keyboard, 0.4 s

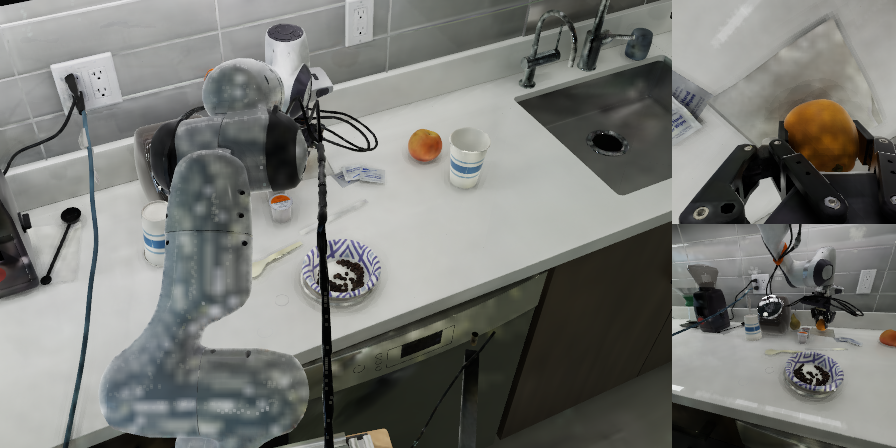R -92 1029 1291, 1 98 20, -95 -5 29, 57. Camera 1066, 0 70 71, 100 0 0

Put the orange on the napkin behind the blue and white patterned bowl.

> f1 x41
